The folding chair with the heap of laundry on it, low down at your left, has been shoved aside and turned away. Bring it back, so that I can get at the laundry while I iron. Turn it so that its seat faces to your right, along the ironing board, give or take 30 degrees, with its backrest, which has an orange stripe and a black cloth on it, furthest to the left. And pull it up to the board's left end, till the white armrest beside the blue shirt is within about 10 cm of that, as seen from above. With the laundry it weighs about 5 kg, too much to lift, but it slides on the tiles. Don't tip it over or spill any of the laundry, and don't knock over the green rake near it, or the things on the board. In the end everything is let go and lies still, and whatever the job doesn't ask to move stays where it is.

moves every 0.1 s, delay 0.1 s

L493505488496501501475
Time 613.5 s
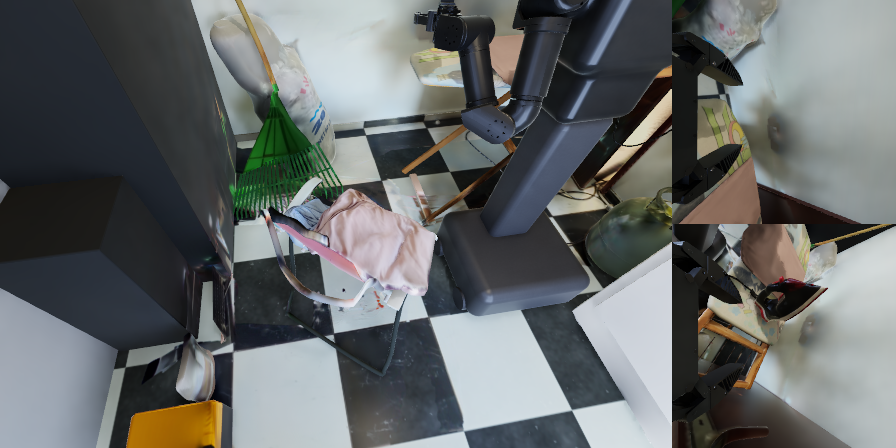C554 R806616565451558565579497562094e794620465 L582621557508527596600499492095e611641435

L485511476492502503475
L479513469490502504479
L485510479493501503490e487481474
L486511478494500503500e489477471
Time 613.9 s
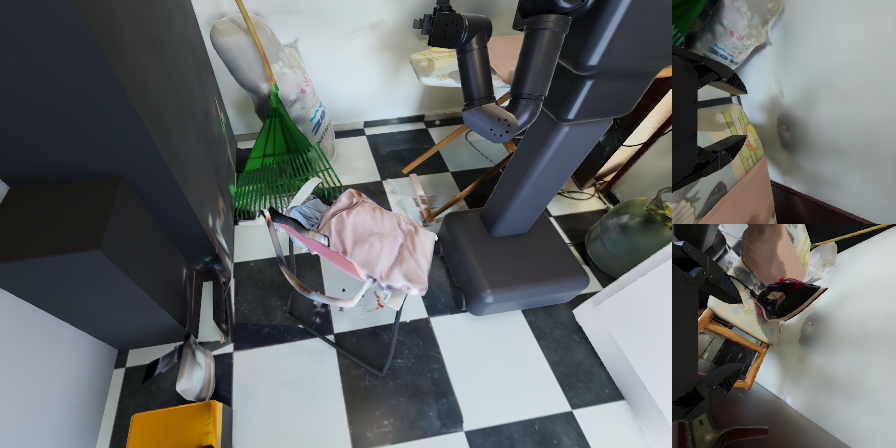C554 R806616565451558565579497562094e794620465 L578624549510536593599502488071e607637429

L485515471491502503500
L483517467489502503500
L488510479493501503500
L490511478494501503500
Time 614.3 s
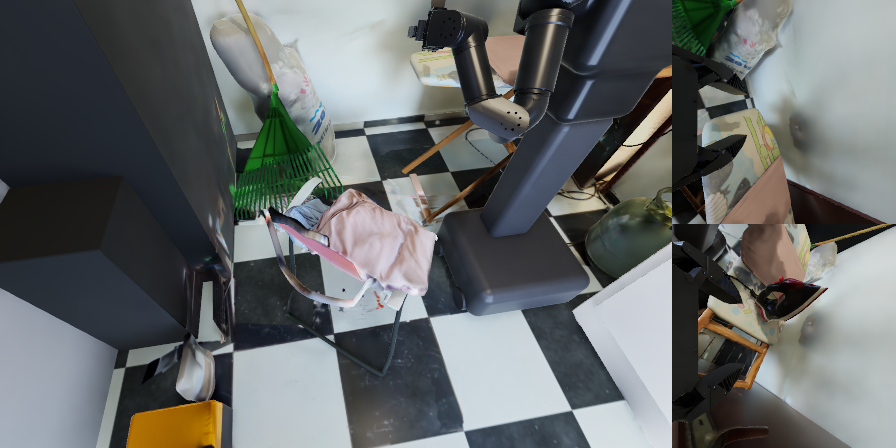C554 R806616565451558565579497562094e794620465 L573629539511546588599504485071e604628419

L490514471492502503500e501471472
L487519465490501503500e502466469
L490514476492501503500
L493513477493501502500
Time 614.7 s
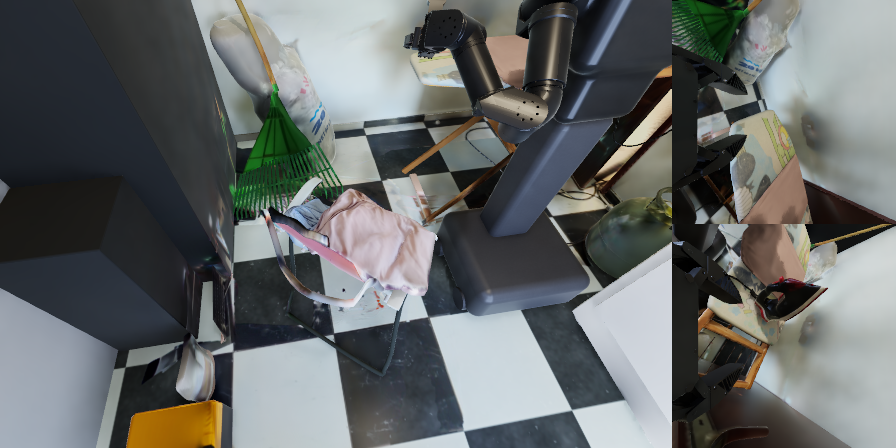C554 R806616565451558565579497562094e794620465 L570634529512555583598507482071e605619410

L493515471492502503500
L491519465490501503500
L494513476493501502500e504474484
L496513477493501502500e505472484
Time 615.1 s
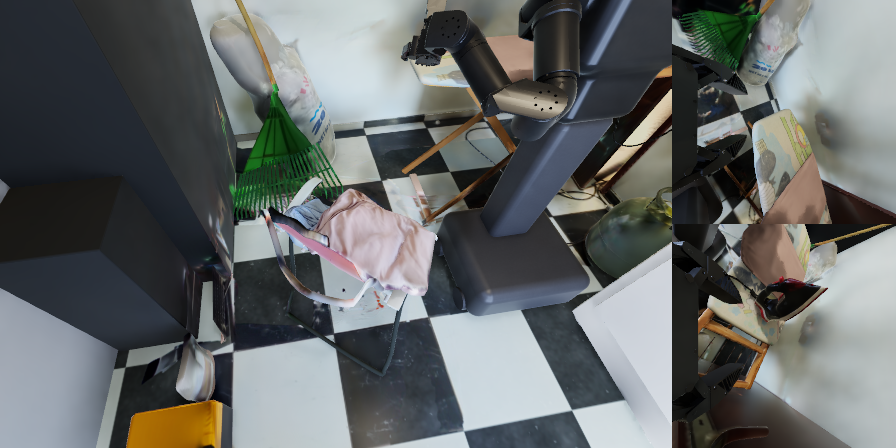C554 R806616565451558565579497562094e794620465 L567639518512564576597508478071e608611403

L496517470491502503500
L496520465490502503500
L497514476493501502500
L500514477493501502500e507474490
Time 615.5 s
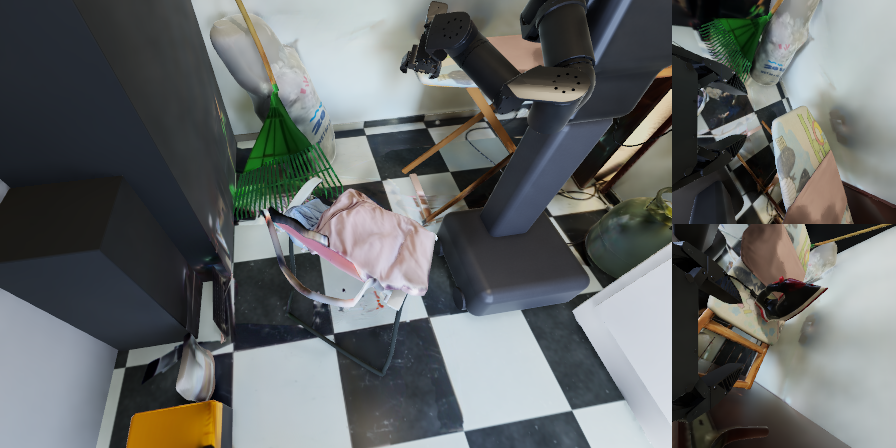C554 R806616565451558565579497562094e794620465 L566645508511572569596510475071e611600398

L501517471492502503500e508468489
L500522464490502503500
L500516476493501501500
L503515477493501501500
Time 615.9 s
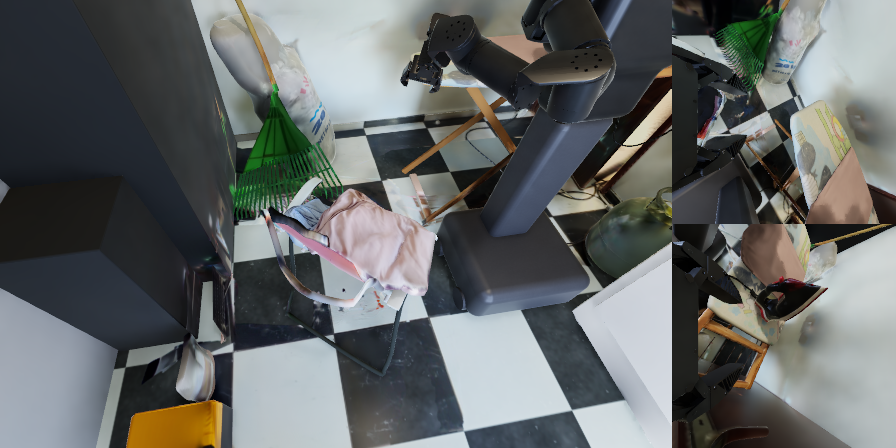C554 R806616565451558565579497562094e794620465 L566651498509579561595511471071e614590394

L503518472492502503500e505469494
L504521466491502503500e504462494
L503516475493501501500
L504516476493501501500
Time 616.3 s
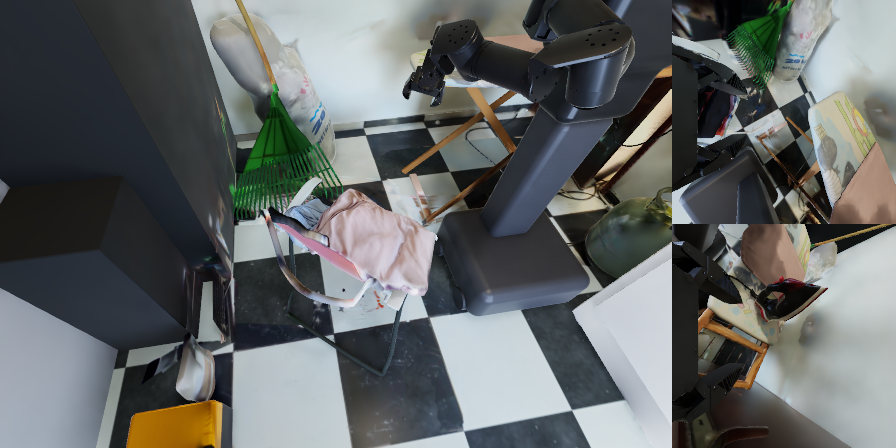C554 R806616565451558565579497562094e794620465 L567658488508585552594512467071e616580393

L505518472491502503500
L506522467490502503500e498466500
L505514479494501501500e492467502
L507516476493502501500
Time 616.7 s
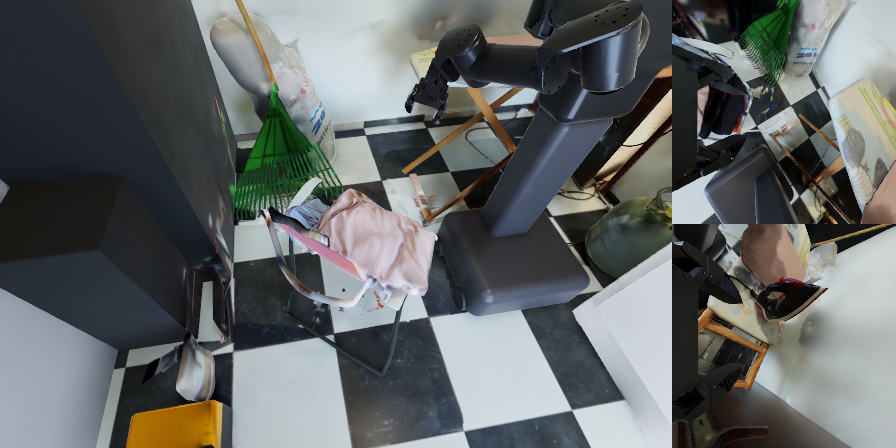C554 R806616565451558565579497562094e794620465 L569664478505590543593512464071e617572392

L507519472491502503500
L509523468490502502500e492474504
L507515480494501501500e487475506
L508515478493502501500
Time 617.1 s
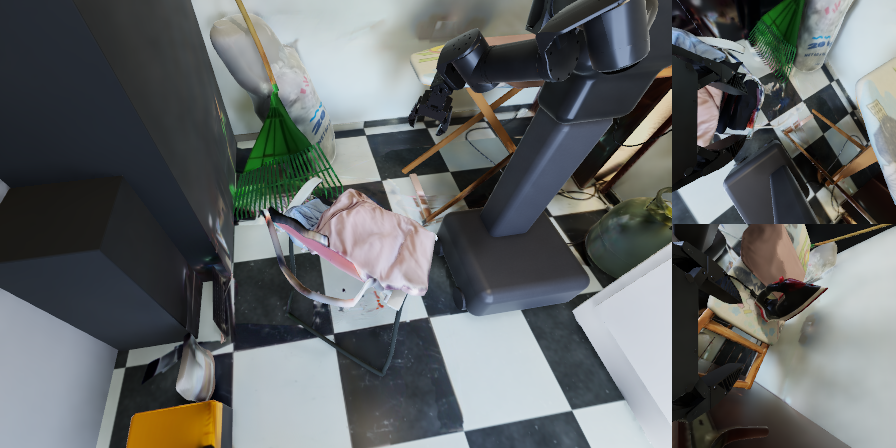C554 R806616565451558565579497562094e794620465 L571671468503594533591511460071e614564393

L509519473492502502500
L511523470491502502500
L508516480494501501500e484484507
L509516480494502502500e479484508
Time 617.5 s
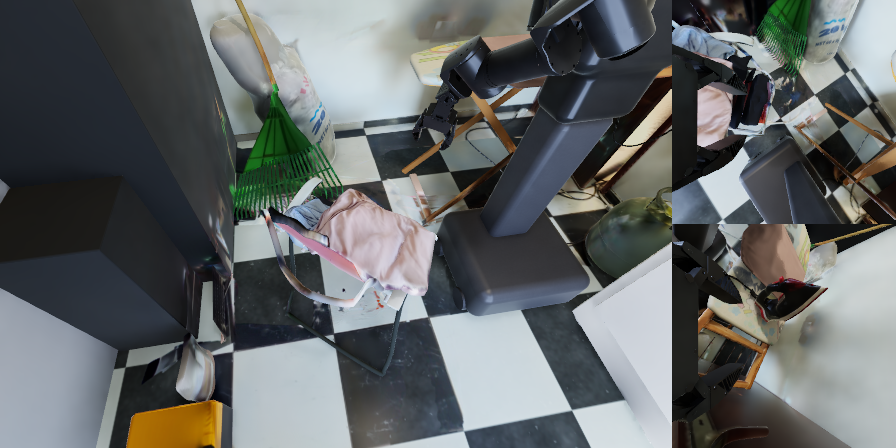C554 R806616565451558565579497562094e794620465 L574678459500597524590510457071e611559395

L511521472491503502500
L513524469490502502500
L509516481494501501500
L510516482494501501500
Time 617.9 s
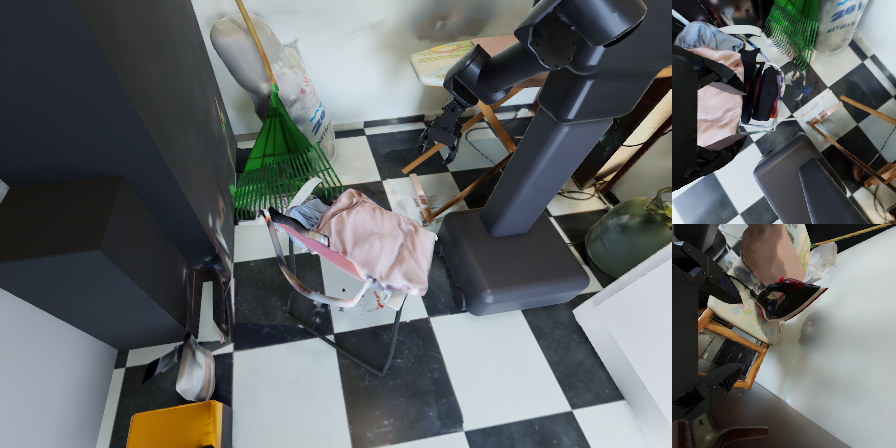C554 R806616565451558565579497562094e794620465 L577686450497599514588509453071e605556397

L509521477492502503500e483506504
L513525474491503502500e480511504
L510517483494502501500
L509518484495501501500
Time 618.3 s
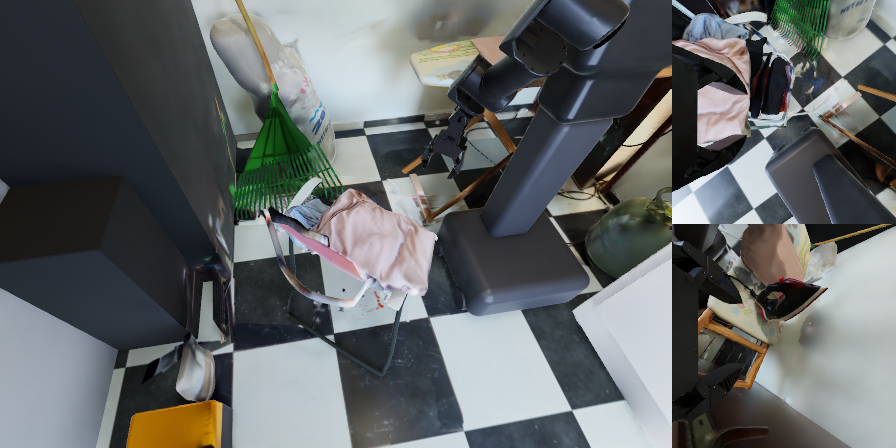C554 R806616565451558565579497562094e794620465 L581694441494600503586507450071e599559398

L509523481493502503500
L512528476491502503500
L510519486495502501500
L509520487495502501500
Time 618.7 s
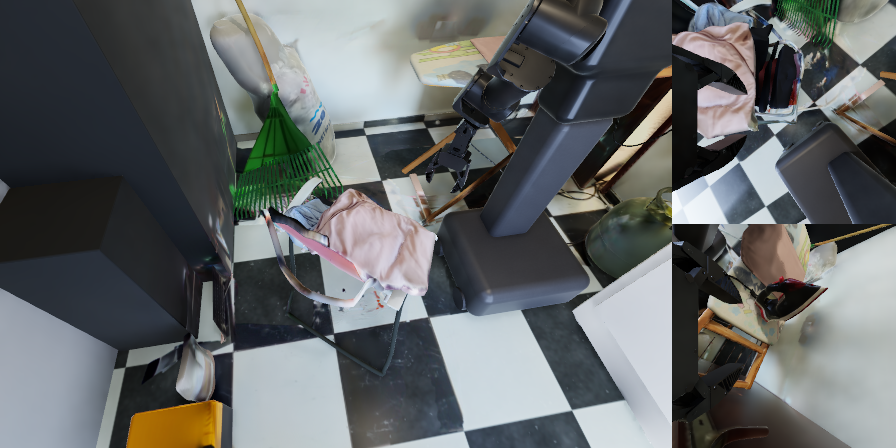C554 R806616565451558565579497562094e794620465 L584702433490599494585505448071e595566399

L507525483493502503500
L510529482493502502500
L508521489495502501500
L505518492496501501500
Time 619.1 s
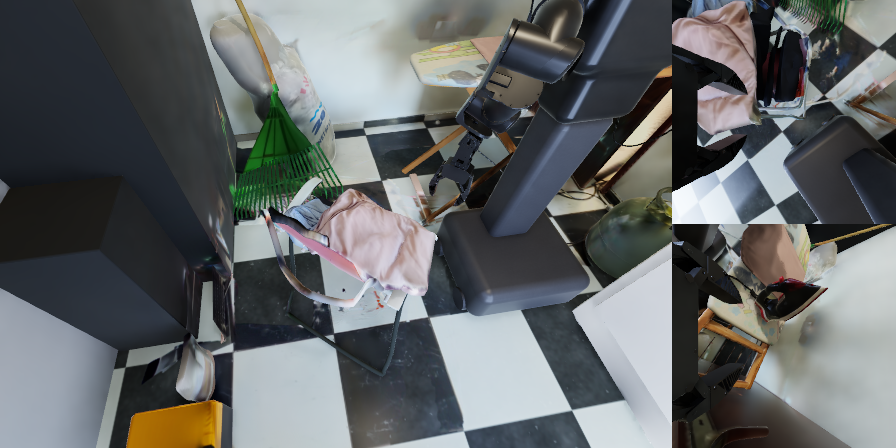C554 R806616565451558565579497562094e794620465 L587711426487598485584503445071e592576400

L502518494496501502500
L502517494496501502500
L502514497497502501500
L501511497
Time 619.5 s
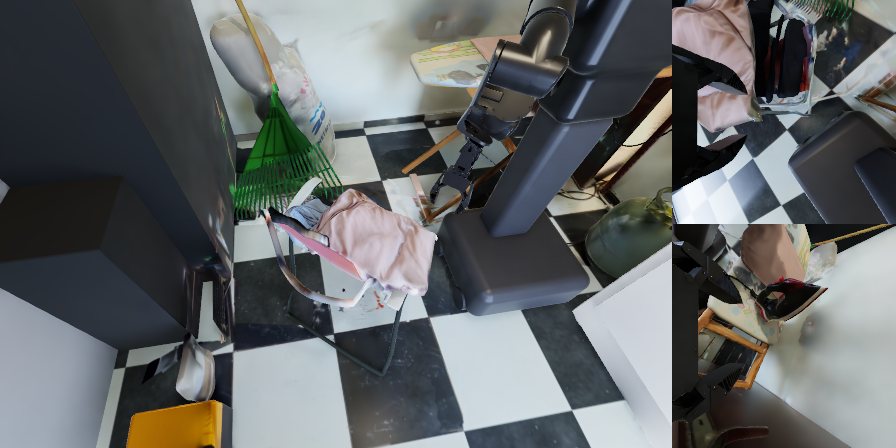C554 R806616565451558565579497562094e794620465 L588717423485597480583501444071e591584401

L500509497499501501500
L500508497498501501500
L500507498
L500507498
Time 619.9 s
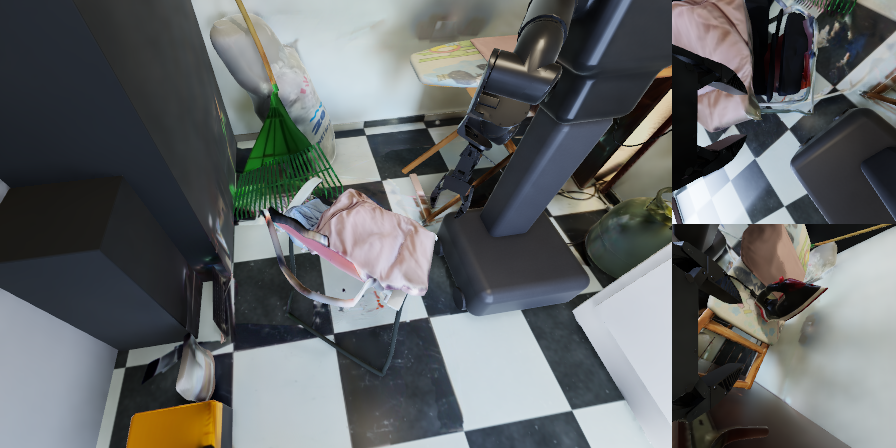C554 R806616565451558565579497562094e794620465 L589721422484596478582501443071e590589402

L500507497498500501500
L500506498
L500503501
hold
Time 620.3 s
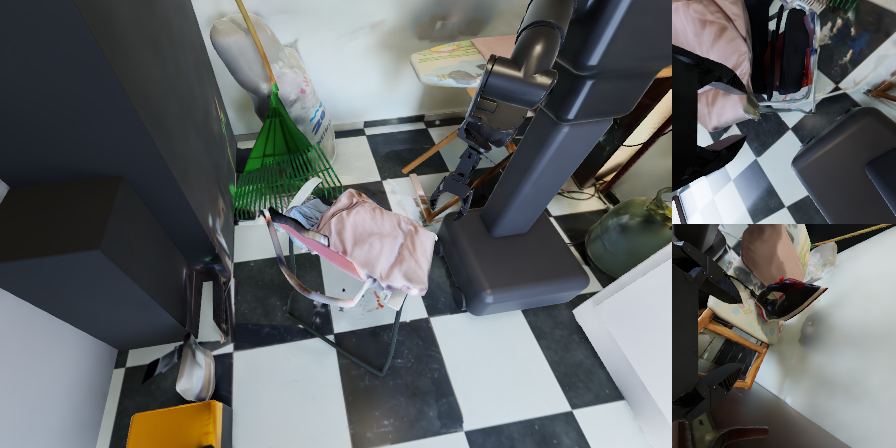C554 R806616565451558565579497562094e794620465 L589723421483596476582500443071e591591402

hold
hold
L494514503500499500460
L489528506500498500460
L489527507500498500460
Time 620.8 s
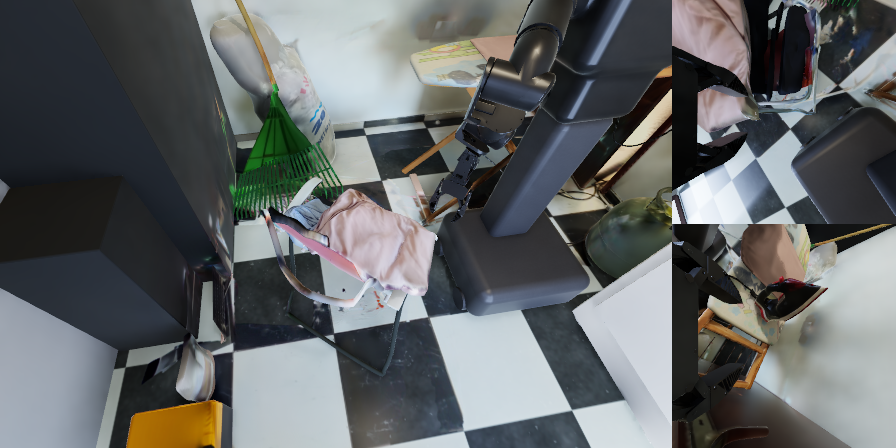C554 R806616565451558565579497562094e794620465 L588726422483596476583500444054e591594403

L490527507500497500462
L490532506500496500473
L490530506501497500484
L492529503500497500500
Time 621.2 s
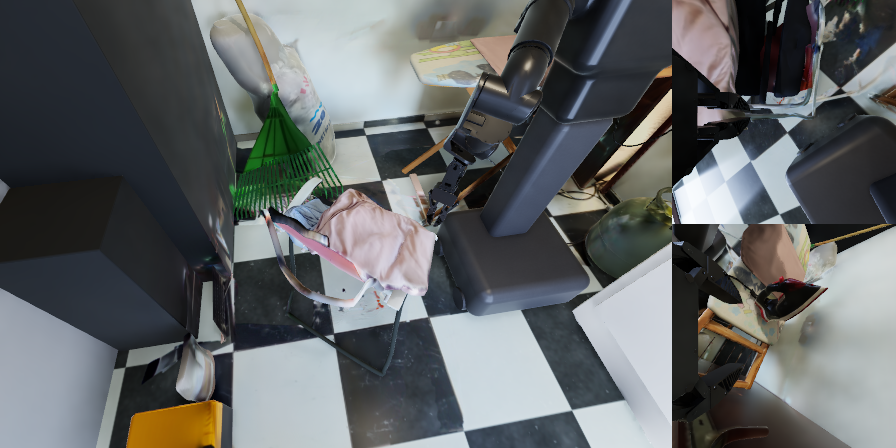C554 R806616565451558565579497562094e794620465 L583738424484596475585500447008e591604407

L493531499500496500500
L496527495500496500500
L498520489
L501512486
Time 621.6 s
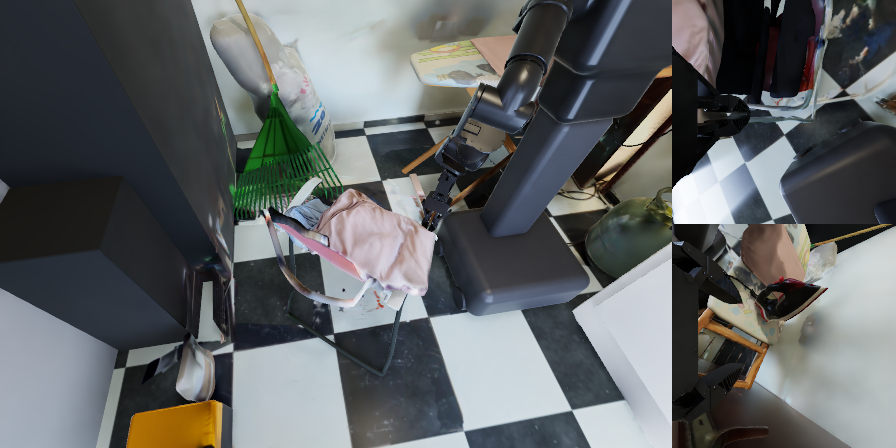C554 R806616565451558565579497562094e794620465 L581749423485596475587500451003e593612410

L503507485
L503503486
L503501486
L503500486
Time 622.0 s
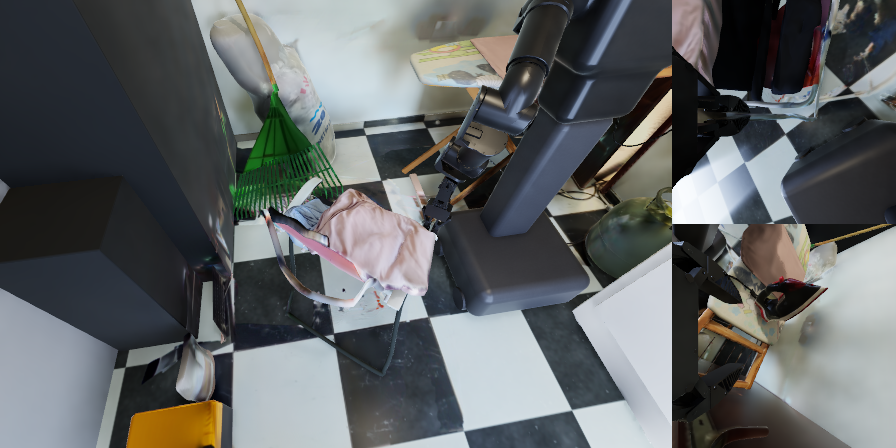C554 R806616565451558565579497562094e794620465 L581752419485596475587500451003e595613410

L503499487499501500500
L503499487
L503500487499502499500
L503500484499502499500
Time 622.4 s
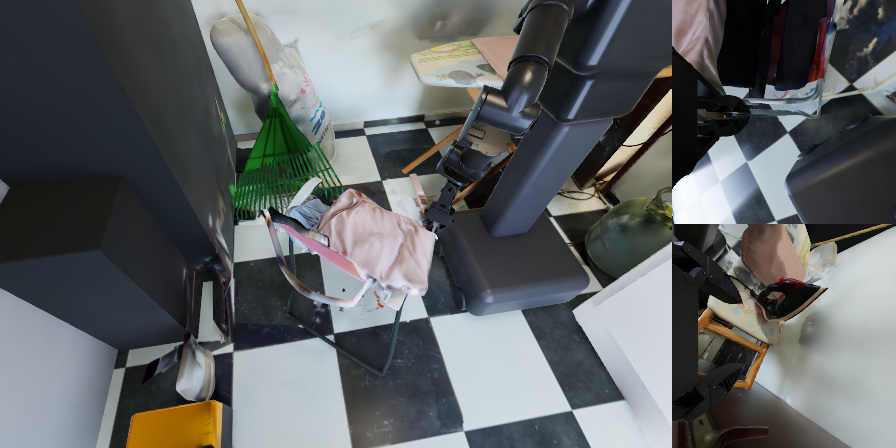C554 R806616565451558565579497562094e794620465 L582752415486596475586500450003e595612409

L502499482498503499500
L502499481498503499500
L502499483498503499500
L501499486
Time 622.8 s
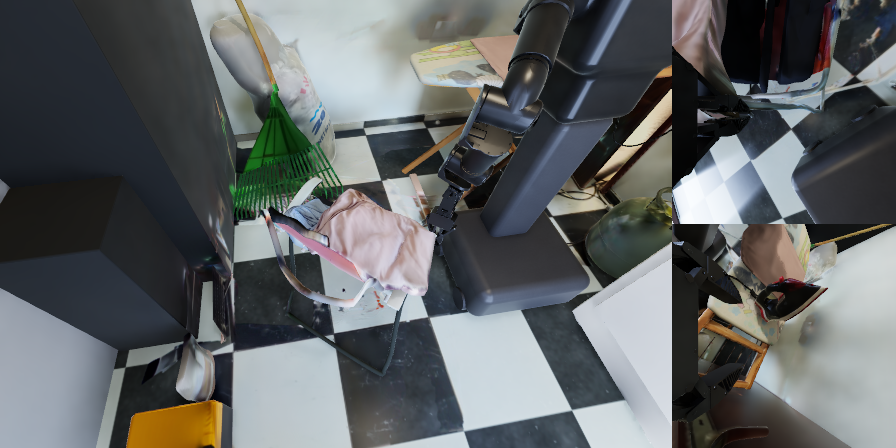C554 R806616565451558565579497562094e794620465 L583752409486595473585497447003e595610408

L501499489
L500499490499502500500
L501499490
L501500491
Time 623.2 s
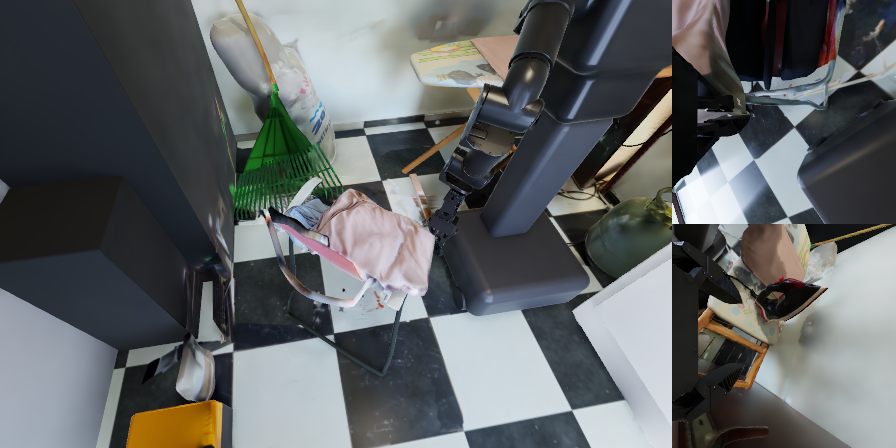C554 R806616565451558565579497562094e794620465 L584751405486595473583496445003e595610408

L501500491499501500500
L501499490
L502499492500501499500
L501499494
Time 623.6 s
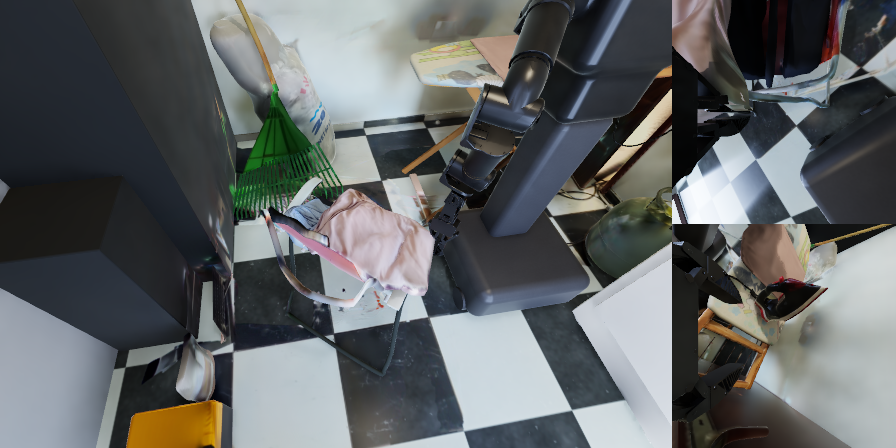C554 R806616565451558565579497562094e794620465 L584751403486595472583496444003e595609407

L499499496
L499500498
hold
hold
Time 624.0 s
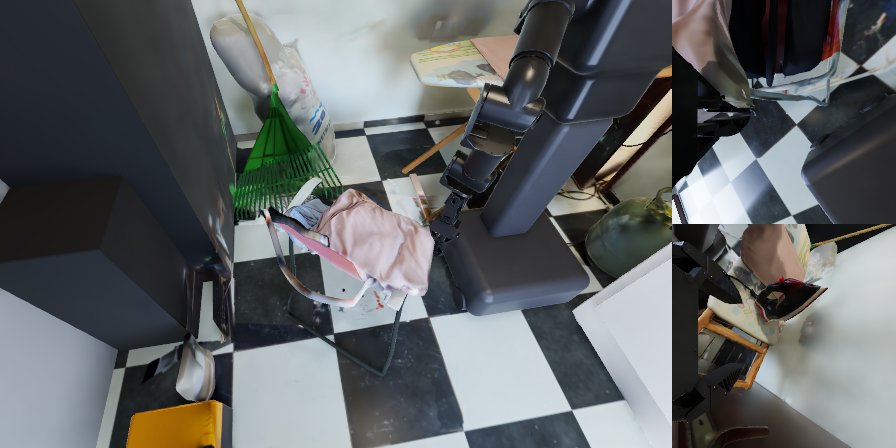C554 R806616565451558565579497562094e794620465 L584751402486595472582495444003e595609407

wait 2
L505498512497498503500
L510497525494496505500
L511500543496495504540
L502500544496494504540
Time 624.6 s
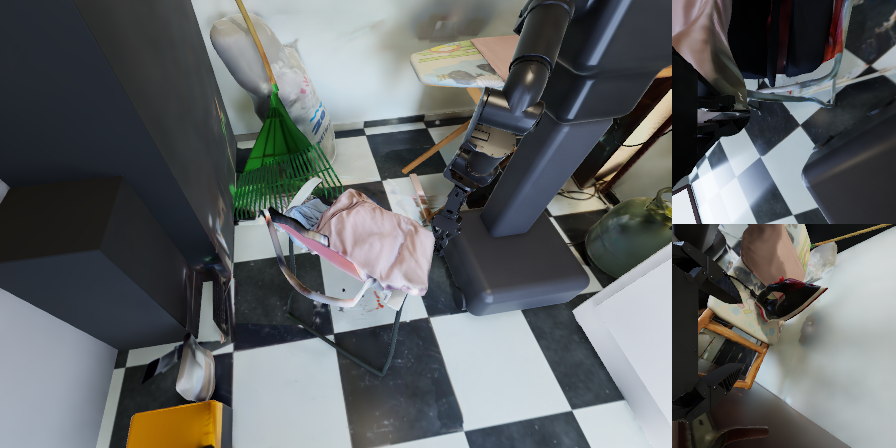C554 R806616565451558565579497562094e794620465 L585750406483592465585496447007e597613409

L490506530496494505532
L484513517496495505515
L484518498495495505505
L489520492495495504500
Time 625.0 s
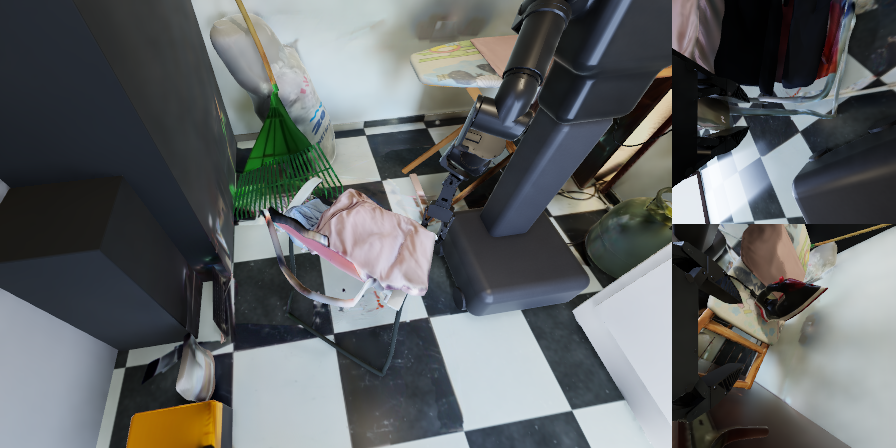C554 R806616565451558565579497562094e794620465 L581753414479588458589499454042e598622416

L494518490496496503500
L495515493498498502500
L497512494
L498510494
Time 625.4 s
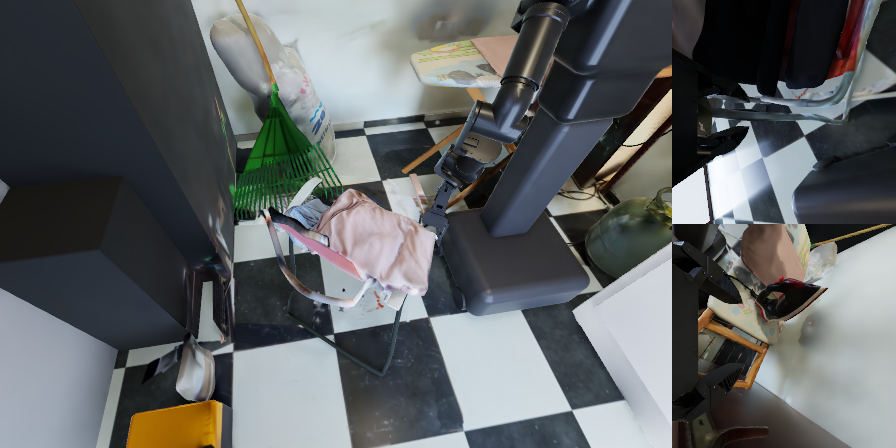C554 R806616565451558565579497562094e794620465 L578759411477585453590500457043e600628421

L499508496
L500506497
L500506498
L500506498
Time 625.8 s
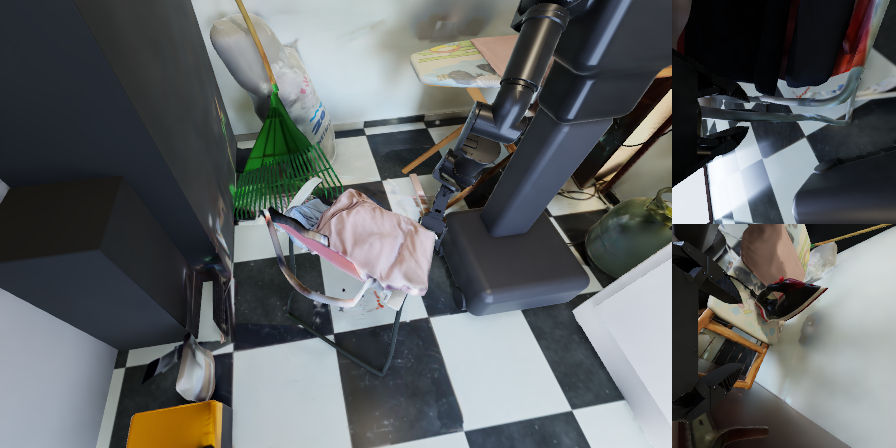C554 R806616565451558565579497562094e794620465 L577762409477585453590500457043e601630422

L500506498
L500506498
L501504500500500500460
L502502501500500500460
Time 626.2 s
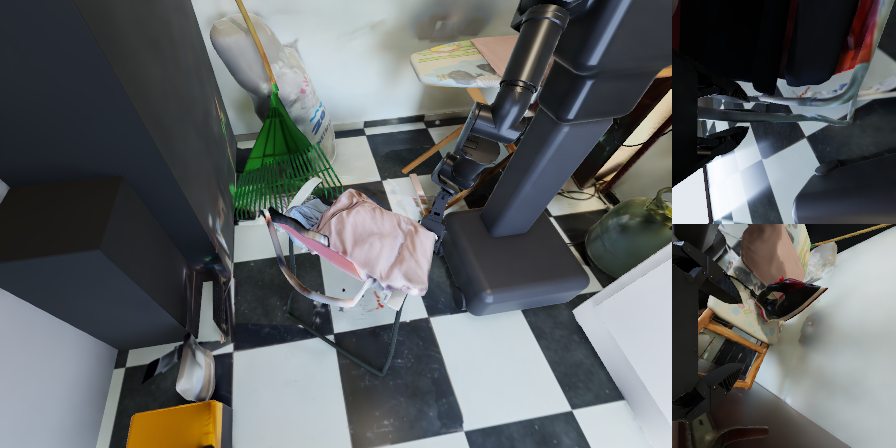C554 R806616565451558565579497562094e794620465 L576764407477585453590500457039e601631423

L502501502501500500466
L499501502501500500482
L499501502501500500482
L499501502500499500482
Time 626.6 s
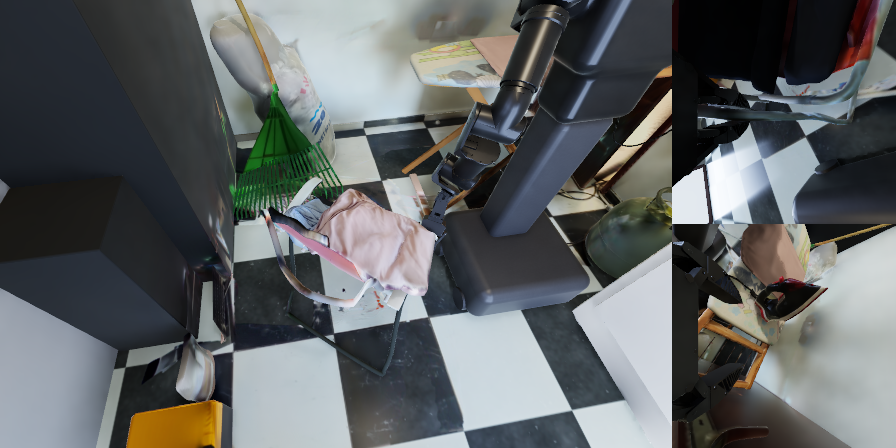C554 R806616565451558565579497562094e794620465 L577764407478585453590500457019e602631424

L499501502
L499501502
L499501502
L499501502
L499500502
L499500502
L499501502
L499501502
L499501502
L499501502
L499500502
L499500502
L499501502
L500501500
L500500498
L501500494501501500490
L502500490
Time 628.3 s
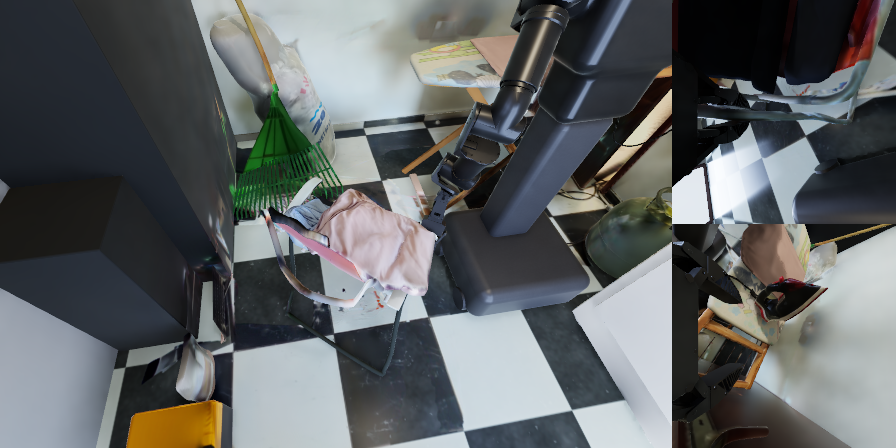C554 R806616565451558565579497562094e794620465 L577764407478585453590500457019e602631424

L504500484
L500500500500500500490
hold
hold
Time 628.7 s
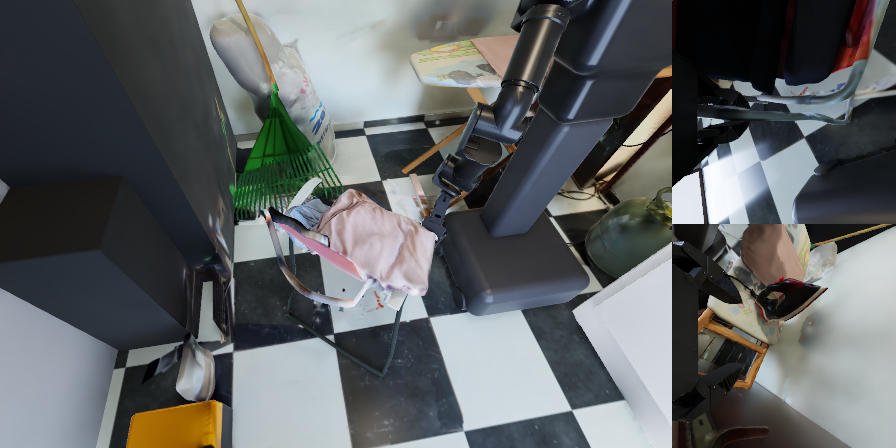C554 R806616565451558565579497562094e794620465 L577765407477586455590501456019e602631423

hold
hold
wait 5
L500498498
L501497496
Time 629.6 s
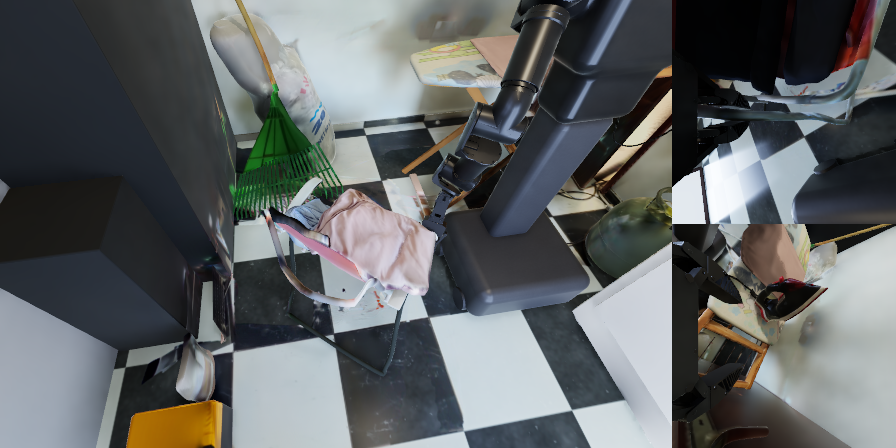C554 R806616565451558565579497562094e794620465 L577765407477586455590500456019e602631423

L501497494
L501497491
L501496489
L502496488499501500490
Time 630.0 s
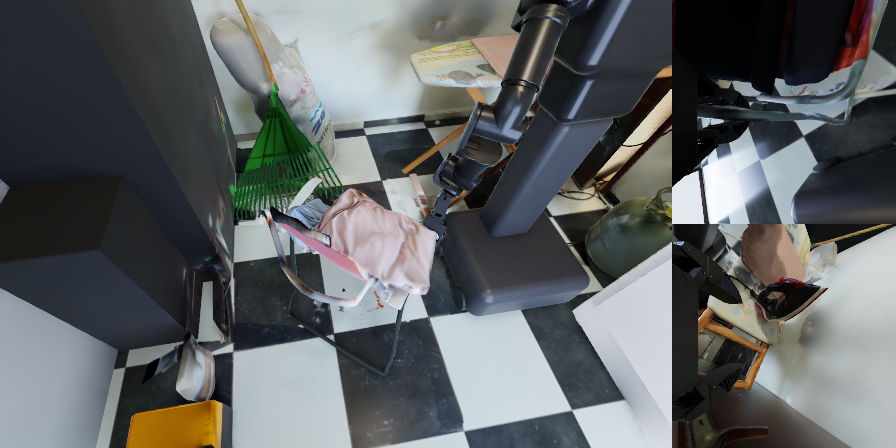C554 R806616565451558565579497562094e794620465 L578764407477587455590501456019e602630422

L503496488
L503496488
L503497488
L502497487
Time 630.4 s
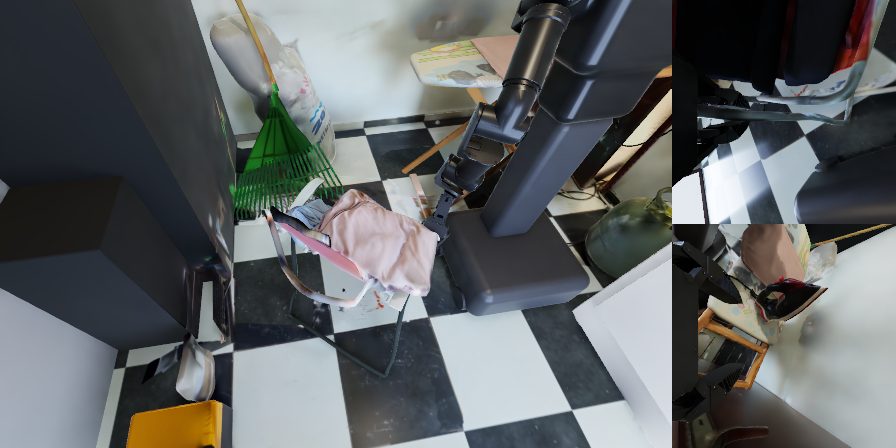C554 R806616565451558565579497562094e794620465 L578764405477587456589500455019e602629421

L502498486
L503498485
L503498485
L503497484
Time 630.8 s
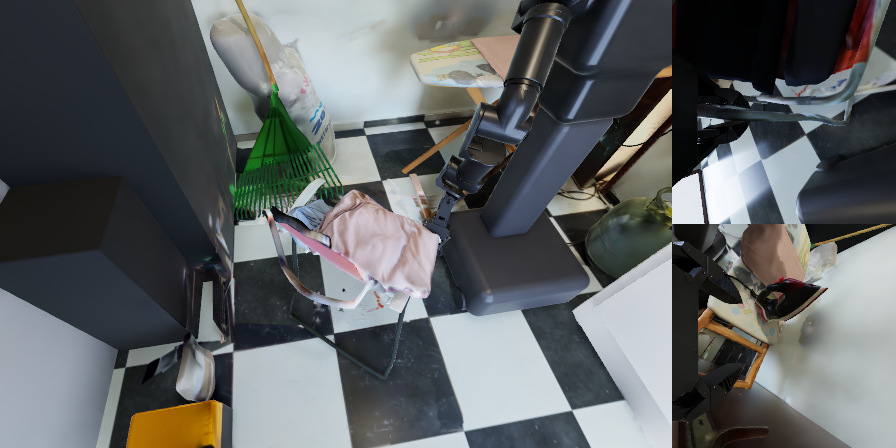C554 R806616565451558565579497562094e794620465 L579764403477587456589501454020e603629420

L503497483498500500490
L503497482
L504497481
L504497480
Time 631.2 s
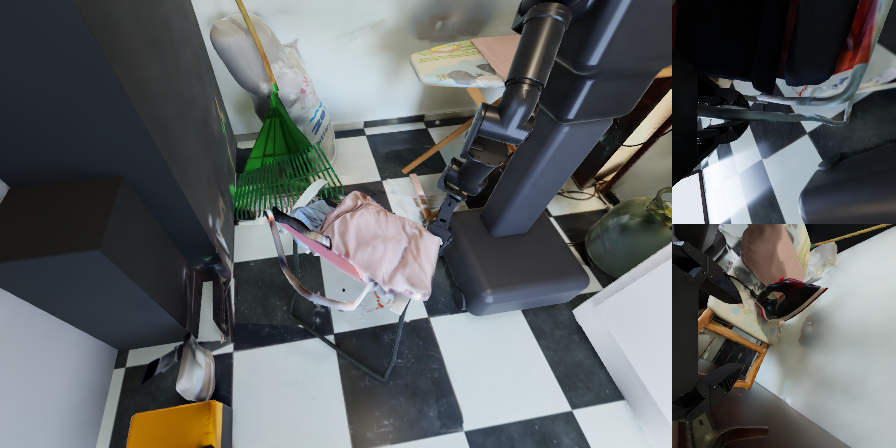C554 R806616565451558565579497562094e794620465 L580763401477587456589501454020e603628419

L504497480498500500490
L504497480
L504497480
L504497479498500500490
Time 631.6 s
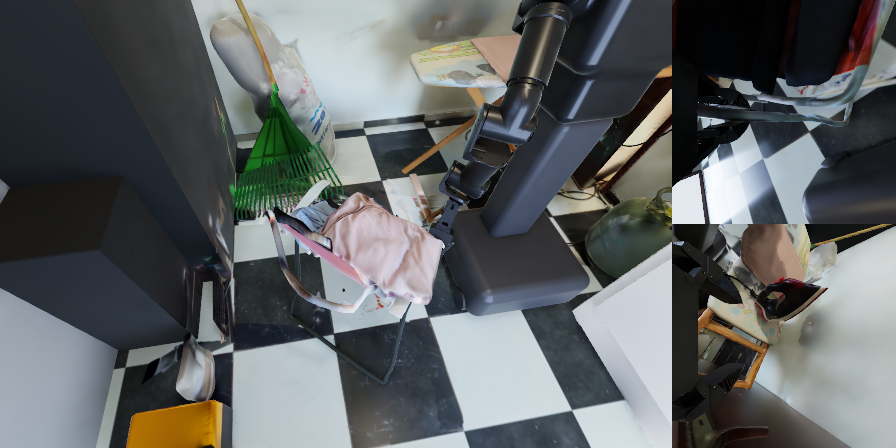C554 R806616565451558565579497562094e794620465 L581763398477587456588500453020e604627418

L504497478
L504496478
L504496479498501500490
L504496479
